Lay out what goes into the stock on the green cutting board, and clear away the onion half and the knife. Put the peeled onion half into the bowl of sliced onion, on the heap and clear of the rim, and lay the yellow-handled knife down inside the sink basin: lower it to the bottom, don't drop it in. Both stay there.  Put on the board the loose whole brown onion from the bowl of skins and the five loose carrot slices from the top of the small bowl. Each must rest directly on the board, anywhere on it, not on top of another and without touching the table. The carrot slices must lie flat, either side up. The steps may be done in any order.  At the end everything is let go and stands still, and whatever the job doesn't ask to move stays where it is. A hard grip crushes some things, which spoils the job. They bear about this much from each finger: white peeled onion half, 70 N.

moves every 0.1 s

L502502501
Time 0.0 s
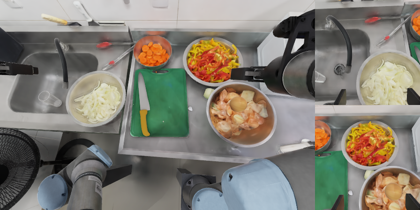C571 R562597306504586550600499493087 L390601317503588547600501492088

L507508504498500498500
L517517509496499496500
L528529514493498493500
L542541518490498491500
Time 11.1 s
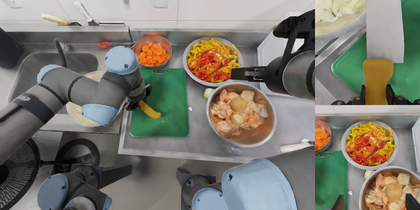C571 R562597306504586550600499493087 L474656309500600500564500577033

L435474606500440500490
L446480583500453500490
L435480586500450500490
L422479588500446500490
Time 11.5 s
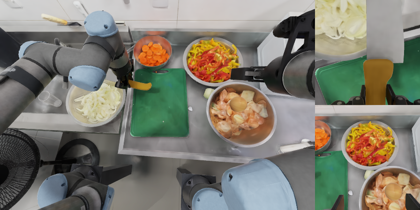C571 R562597306504586550600499493087 L460650331500600500525500597033

L403477597500438500490
L419482577500449500490
L404482578500445500490
L390482576499441500490
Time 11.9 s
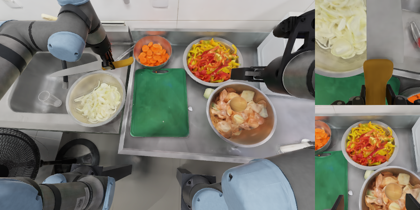C571 R562597306504586550600499493087 L442646350500600501485499599033

L409486559499453500490
L392484561499446500490
L376484558500442500490
L398488545500453500490
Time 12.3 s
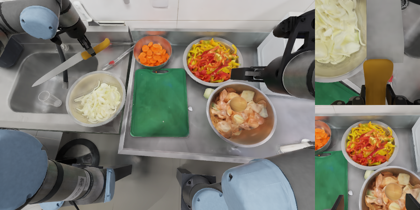C571 R562597306504586550600499493087 L413641367500600500439500579033

L381487543500447500490
L368487537500443500490
L393490528500454500490
L378490523500450500490
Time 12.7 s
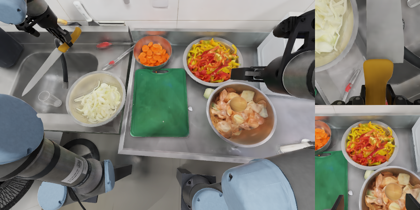C571 R562597306504586550600499493087 L385638376500600500411500546033

L368491516500447500490
L394493511500458500490
L383493505499454500490
L378493498499452500490
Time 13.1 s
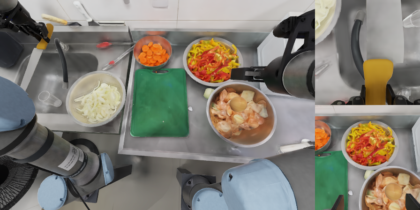C571 R562597306504586550600499493087 L357636380500600500400500508033

L369494492499449500490
L396495491500460500490
L398496486500461500490
L404497482500463500490
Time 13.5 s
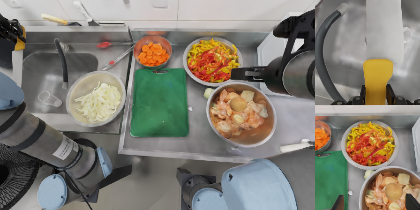C571 R562597306504586550600499493087 L333635378500600500403500475033

L406497479500464500490
L414498478500466500490
L428498479500472500490
L447499483500479500490
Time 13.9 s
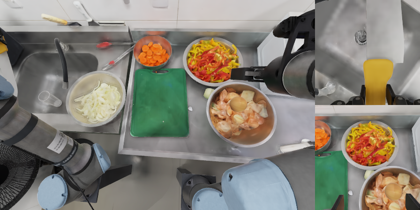C571 R562597306504586550600499493087 L309634373500600500416500446033

L465500488500486500490
L480500493500492500490
L489500496500496500490
L495500498
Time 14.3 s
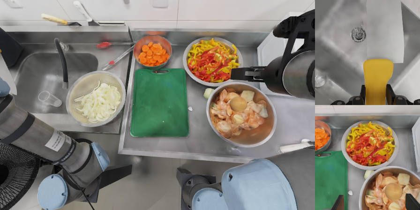C571 R562597306504586550600499493087 L303634371500600500420500439033

L497501498
L498501499
hold
hold
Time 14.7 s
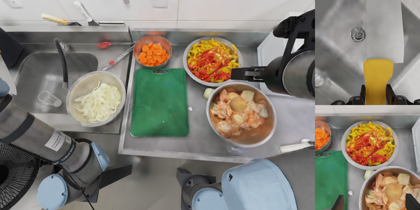C571 R562597306504586550600499493087 L302634371500600500421500439033

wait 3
L500505502
L497522509500498500490
L493548518500497500490
L490581527500495500490
L490613535500494500490
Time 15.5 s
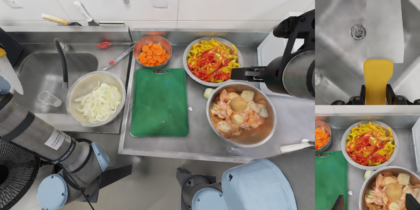C571 R562597306504586550600499493087 L300644374500600500422500437033

L493596528500495500490
L496617529500494500490
L501635528499493500490
L503612521499494500490
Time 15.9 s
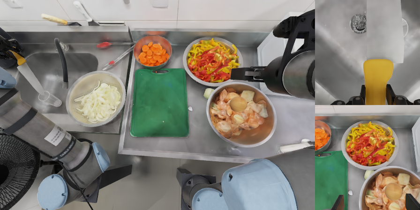C571 R562597306504586550600499493087 L299672382500600500426500433033

L509631519500493500490
L516644514500492500490
L515617509500494500490
L522629504500493500490
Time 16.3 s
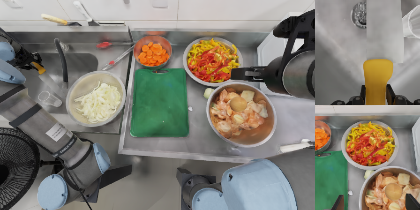C571 R562597306504586550600499493087 L301703386500600500430500428033

L527632498500493499490
L524604497500494500490
L528606492500494500490
L530599489500494500490
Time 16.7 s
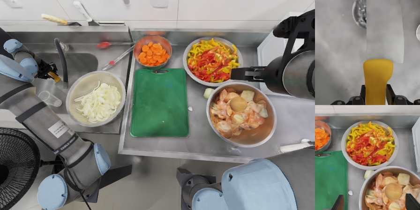C571 R562597306504586550600499493087 L306731385500600500434500425033

L529591487500495500490
L525573488500496500490
L518549491
L512529494
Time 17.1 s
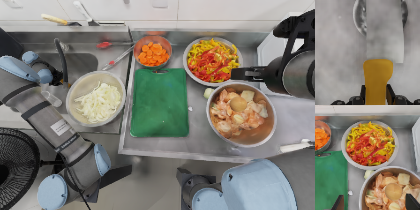C571 R562597306504586550600499493087 L312749382500600500437500422033

L507515496
L504508498
L503503499
hold
